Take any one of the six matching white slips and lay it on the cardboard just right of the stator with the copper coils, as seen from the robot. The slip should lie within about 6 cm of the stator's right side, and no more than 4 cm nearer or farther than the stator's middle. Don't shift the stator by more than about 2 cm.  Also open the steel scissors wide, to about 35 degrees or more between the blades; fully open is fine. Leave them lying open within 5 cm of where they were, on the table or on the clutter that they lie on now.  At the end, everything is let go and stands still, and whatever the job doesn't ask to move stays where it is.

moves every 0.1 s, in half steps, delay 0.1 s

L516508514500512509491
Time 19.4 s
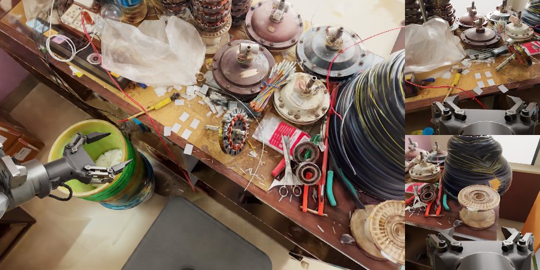C571 R593646204528558577595497468090e521579072 L449650293559561552567499426090e371602174

L534516530499524519491
L541518540500532522494e434494650
L540520538500532522500e438476654
L534524534499530523491
L535524533500530522491
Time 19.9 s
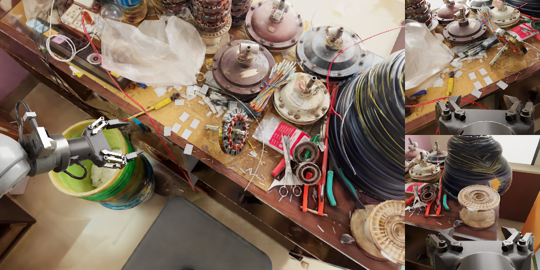C571 R593646204528558577595497468090e521579072 L457654301558571539548509413080e359599204

L534524534500530522494
L531524533499528523500e482410669
L527526534500528525491e503404665
L526526532500530525491
L526526532501530524494
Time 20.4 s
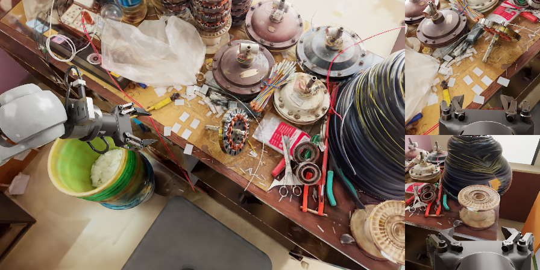C571 R593646204528558577595497468090e521579072 L467659308551583523520515403068e356583244

L522524534501530524500
L518526534500530525491e552524574
L530524536500532525491e563528578
L531522538500534527494e571522585
L529524539502536530500e580532580
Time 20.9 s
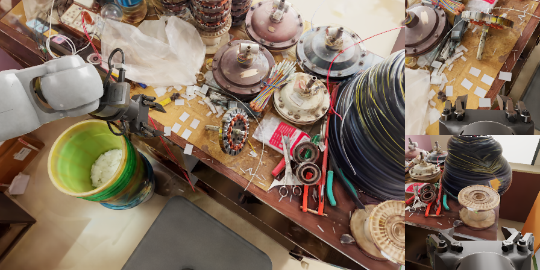C571 R593646204528558577595497468090e521579072 L472665314540591512494516401057e367578267

L528524540502536530491e583540572
L529520534500530525491
L523522526498528522494
L522522525499528521500
L511514517500516513500
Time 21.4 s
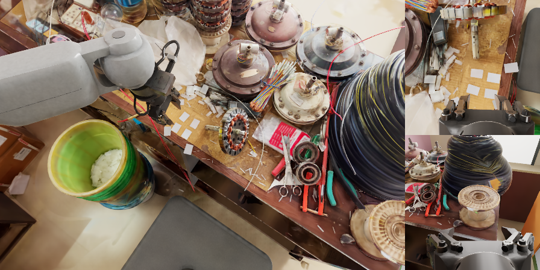C571 R593646204528558577595497468090e521579072 L478671321520598503461510409049e385586282

L509512513501512511491
L507514514500516513491
L514514509498518513494
L507508510500510509500
L503506510501508506500
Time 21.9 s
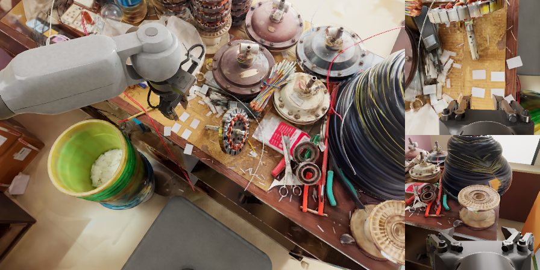C571 R593646204528558577595497468090e521579072 L481674323510600500448505415040e395588287

L503508505499510507500
L505508506500510509500e525484518
L505508506500510509500e526480520
L505506509501510506500
L504508507499508507500
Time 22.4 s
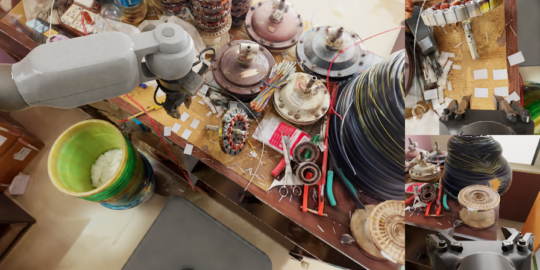C571 R593646204528558577595497468090e521579072 L482676325503600500441502420040e401586291

L502504504500504504500
hold
hold
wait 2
L495516503
L490534503500502500500
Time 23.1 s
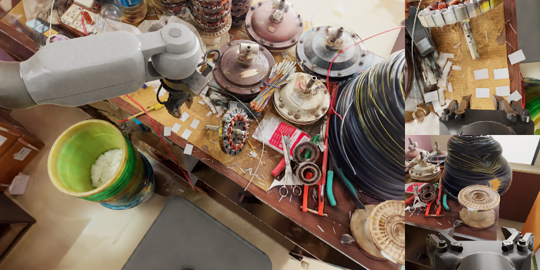C571 R593646204528558577595497468090e521579072 L483677326500600500438501422040e403586292

L490538498
L495532498
L502520499
L499516498e505490506
L499510498500500500481e506486508
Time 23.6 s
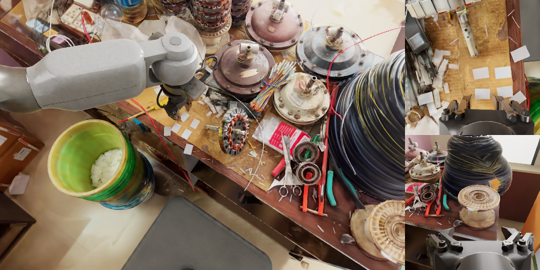C571 R593646204528558577595497468090e521579072 L482684326500600500437500422040e404588292

L498506501501500502481
L497506499501500502465
L497506499500500500474
L499506498498500501485
L499506498498500501490
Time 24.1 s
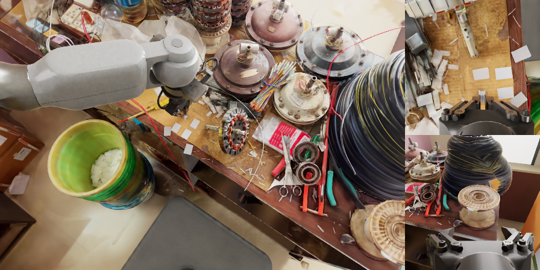C571 R593646204528558577595497468090e521579072 L482685326500600501437501422010e404586292

L500506500500500500490
L499504498500500500490e502492504
L499492498e498484505
L496482497
L500462500
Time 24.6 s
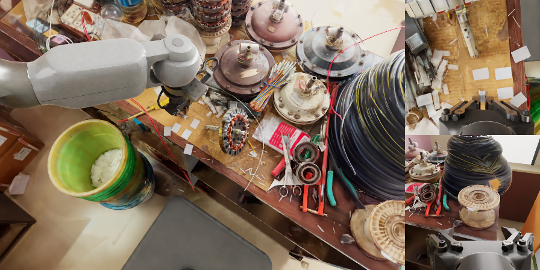C571 R593646204528558577595497468090e521579072 L482684326500600500437500422010e405584293

L503448501
L504464500
L503484501
hold
hold
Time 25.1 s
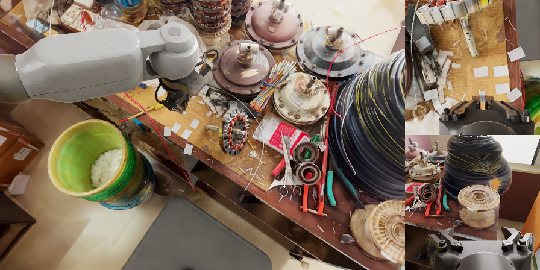C571 R593646204528558577595497468090e521579072 L482677326500600500437500422010e404581294

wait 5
L523464484500506500490
L547430469500514500490
L566410463501518497490
L565412460501518497490
L570422457502518499490e544454524
L579432452502518499490e559452526
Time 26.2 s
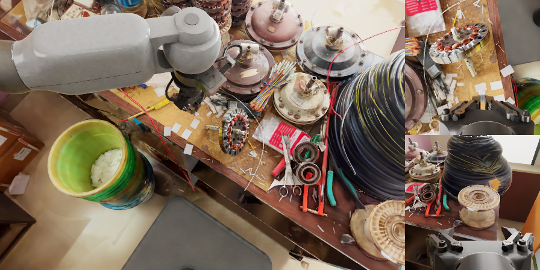C571 R593646204528558577595497468090e521579072 L491661319500600499430499429010e407577296

L572456456503516501490
L562474459500514500490
L557484459500512500490
L535490477500506500490e534466509
L537498476500506500490e539460509
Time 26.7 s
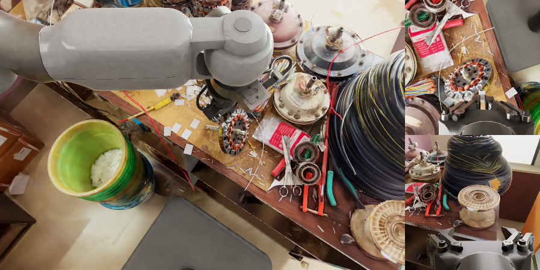C571 R593646204528558577595497468090e521579072 L510650307500600499421500439010e422570301

L546500476503508501490
L562500459503512501490
L537500476500506500490
L536508479500508500490e542474503
L547518473500510500490e556472500
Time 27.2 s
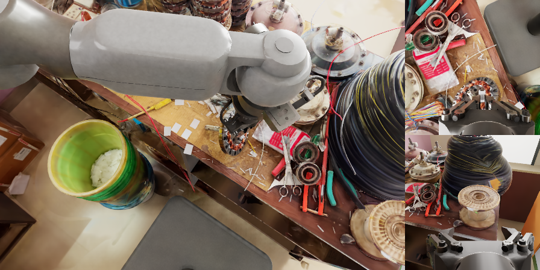C571 R593646204528558577595497468090e521579072 L520650299500600500417500445010e433565303

L558520465503514501490
L542542473501508502490
L531562482
L519572485e537518494
L511572492e527514495
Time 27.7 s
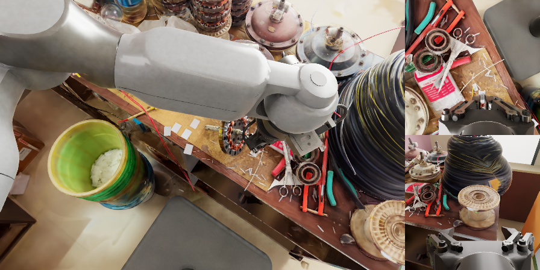C571 R593646204528558577595497468090e521579072 L531659292500600500413500451010e446566302

L502574504
L496572505
L496550500
L498540501
L501538502
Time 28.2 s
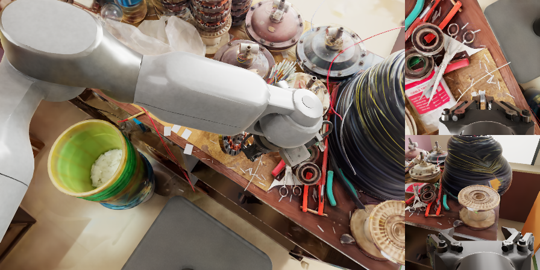C571 R593646204528558577595497468090e521579072 L532674292500600500413500450010e450571300

L498538501
L500530500
L501524502
L500522500
L501518502
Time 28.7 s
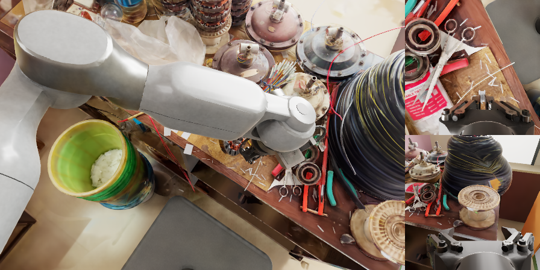C571 R593646204528558577595497468090e521579072 L532681292500600500413500450010e451575300

L500516500
L502514499
L500514500
L500508500502502499514
L501502502502502499512
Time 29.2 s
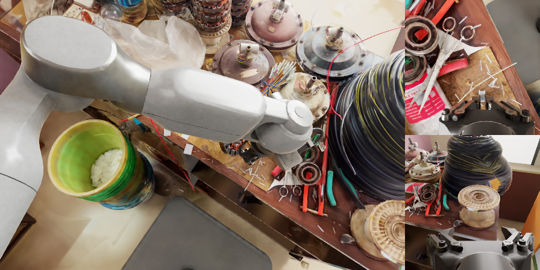C571 R593646204528558577595497468090e521579072 L532684292500600500413500451010e451576299

L500500500500500500522
L501500502500500500514
L501500502500500500509
hold
hold
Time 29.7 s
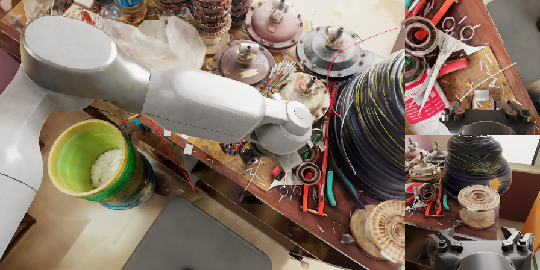C571 R593646204528558577595497468090e521579072 L532684292500600500413500451032e451577299

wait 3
L504474495504508500494
L510448493506516499494
L520444487510524497495
L521458484511530499500
L528476472512534501490
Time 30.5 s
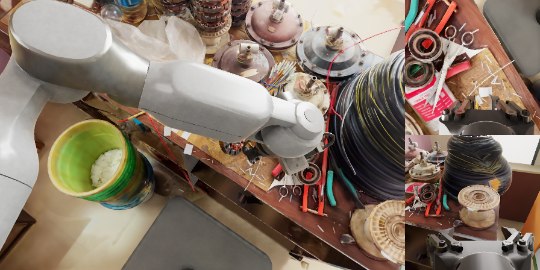C571 R593646204528558577595497468090e521579072 L534676291501600505408503462027e453571300

L538484469513534500490
L548498459512534498493
L550506458512532498500
L533506472509520500500
L529506478507518501491
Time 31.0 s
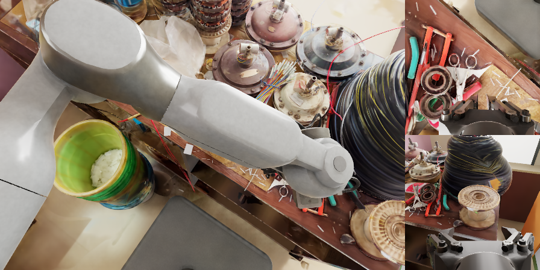C571 R593646204528558577595497468090e521579072 L545674283505599515401506489018e464567297

L532508483508518498491e525516487
L531508477508518498494e525520487
L515508481503512501500
L517506485503510501500
L515506490504510500500
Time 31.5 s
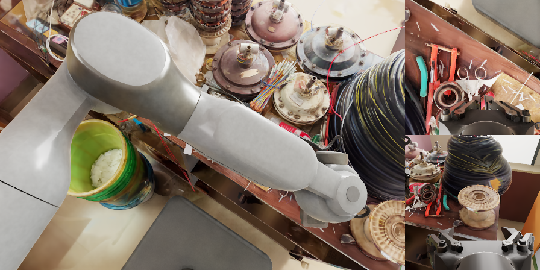C571 R593646204528558577595497468090e521579072 L551675278508598520400507504009e470569294

L513506486504510500500
L511506490502508499500e504516495
L510506493502506499500e502520495
L507506492502504499500
L509504491502506499500
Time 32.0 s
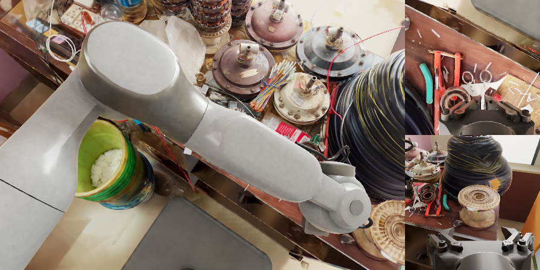C571 R593646204528558577595497468090e521579072 L554676277510597522401507511009e473571293

L511502490502506499500
L507504492
L503504496
hold
hold
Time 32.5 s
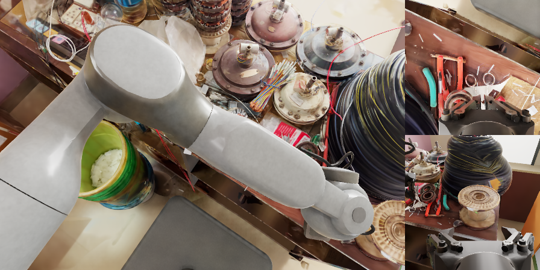C571 R593646204528558577595497468090e521579072 L556676275511597523401507514009e474572292

hold
L503522501
L505538502
L502532499
L502522499
L502520499e495532494
L499520498e493534495
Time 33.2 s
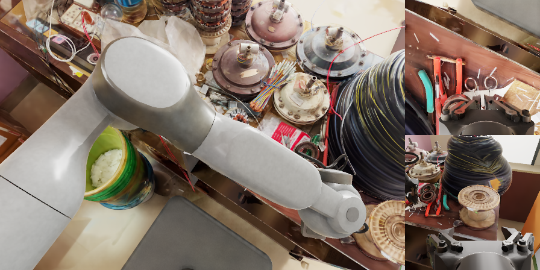C571 R593646204528558577595497468090e521579072 L557682276511597524401508514009e475575291

L495516496
L496504502500500504511
L492498502501502506511
L488498504501502511519
L484498504501500515513
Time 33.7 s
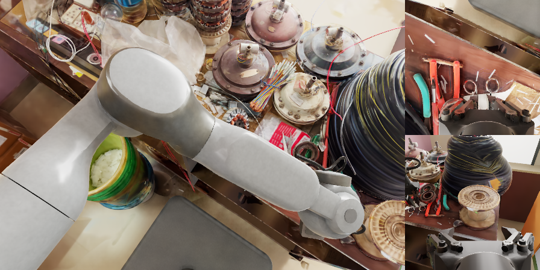C571 R593646204528558577595497468090e521579072 L556684275508597524401505515019e475579290

L491500505502500508508e508506494
L494498505501500506513e504506495
L488498502501500511512
L494496501502500508508
L495498503501500502513
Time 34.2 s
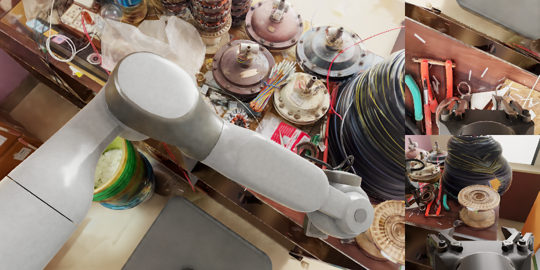C571 R593646204528558577595497468090e521579072 L553684276500597525401496515039e477579288

L491500505500500500511
L491500505500500500508
hold
hold
hold
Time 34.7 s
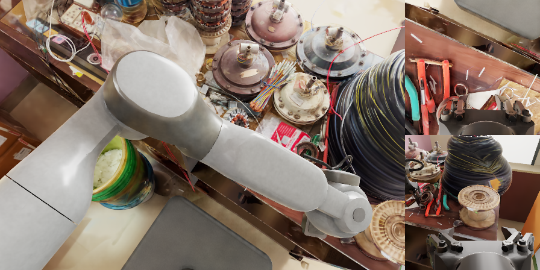C571 R593646204528558577595497468090e521579072 L552684277499597525401495515051e477578289

hold
L500496500500500500491
L500494500500500500491
L500472500500500500493
L500450500
L503422496500500500514
L498406492500500500515
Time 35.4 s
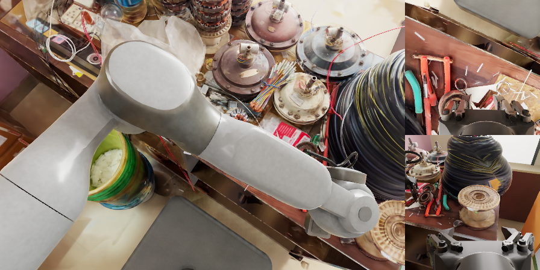C571 R593646204528558577595497468090e521579072 L551677277498597525401495515044e476574290

L496400484499502498540
L491402478499502498535e495420512
L491426478500502500524e503422505
L494446489502502499507
L495478491
